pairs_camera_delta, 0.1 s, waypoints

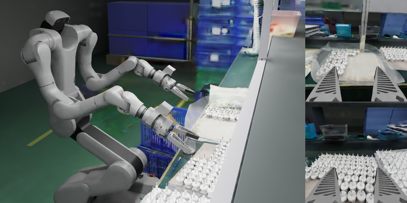R 169 178 1454, 84 52 -15, -36 33 -87, 119. L 216 -32 1999, 84 51 -18, -37 29 -88, 119. Base. Camera 808, 0 -94 -34

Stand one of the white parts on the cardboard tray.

R: rotation rx=+0.0 ry=+0.0 rz=-0.1 | L: position x=-8 y=-2 z=+10 rotation rx=-0.1 ry=+0.2 rz=+0.1 | base forward=+12 left=-8 turn_left=+0.0
